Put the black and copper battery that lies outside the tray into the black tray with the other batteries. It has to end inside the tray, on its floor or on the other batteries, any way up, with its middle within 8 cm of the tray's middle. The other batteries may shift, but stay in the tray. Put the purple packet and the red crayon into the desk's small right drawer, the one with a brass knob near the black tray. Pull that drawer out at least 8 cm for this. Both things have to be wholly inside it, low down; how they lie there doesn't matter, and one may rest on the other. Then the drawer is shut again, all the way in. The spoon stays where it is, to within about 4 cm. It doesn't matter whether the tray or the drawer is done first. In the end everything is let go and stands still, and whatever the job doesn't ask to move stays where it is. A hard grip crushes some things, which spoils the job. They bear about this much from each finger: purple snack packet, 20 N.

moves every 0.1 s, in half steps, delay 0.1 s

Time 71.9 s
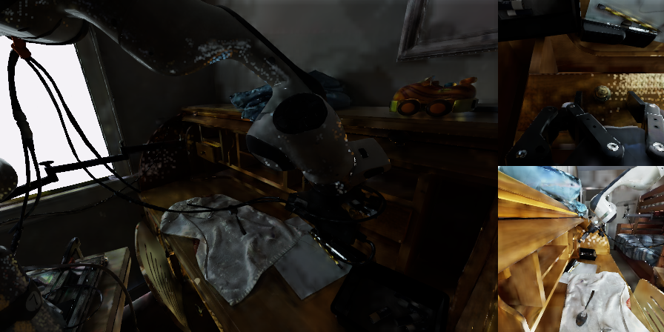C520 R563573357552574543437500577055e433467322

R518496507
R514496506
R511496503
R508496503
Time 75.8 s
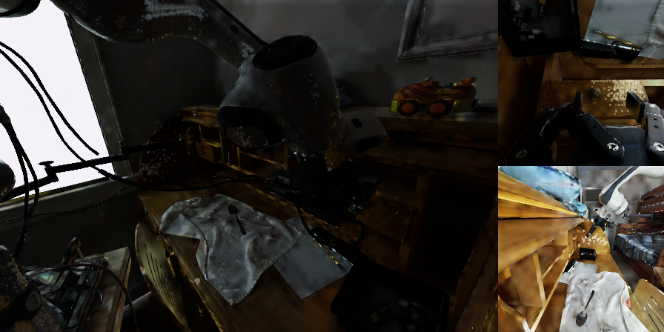C520 R550562347545581537437499578055e419458318

R506502500
R508502500
R507502501
R507502501
R507502501
R507502501
R507502501
R507502501
R507502501
R507500501
R506500500
hold
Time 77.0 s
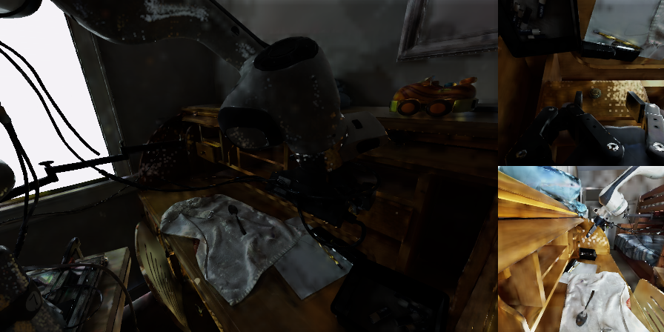C520 R551562347545581537437499578055e420458319

hold
hold
hold
hold
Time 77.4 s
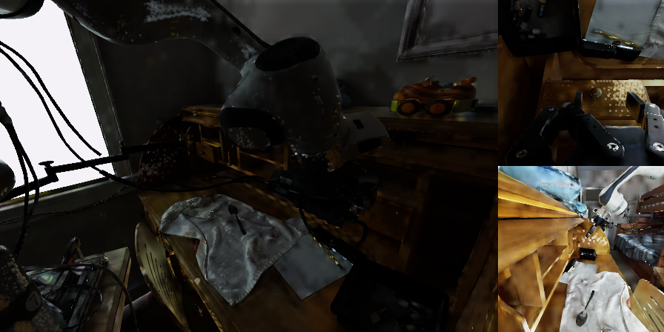C520 R551562347545581537437500578055e420458319

hold
hold
hold
hold
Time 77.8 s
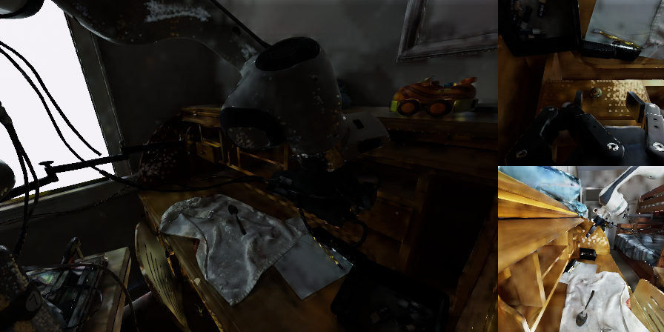C520 R551562347545581537437500578055e420458319

done
